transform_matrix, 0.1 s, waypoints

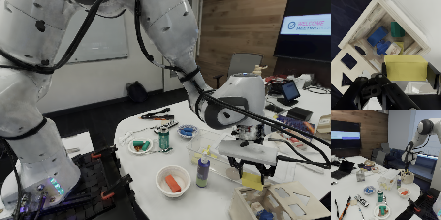R 561 -341 207, 10 -23 -97, -37 89 -26, 59. Camera 136 -516 652, 45 77 -46, 86 -51 -2
matrix: -0.922 -0.372 0.102 0.561 -0.386 0.892 -0.234 -0.341 -0.003 -0.255 -0.967 0.207; gripper: 0.059

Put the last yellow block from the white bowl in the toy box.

matrix: -0.909 -0.406 0.098 0.587 -0.418 0.882 -0.219 -0.382 0.003 -0.240 -0.971 0.198; gripper: 0.019
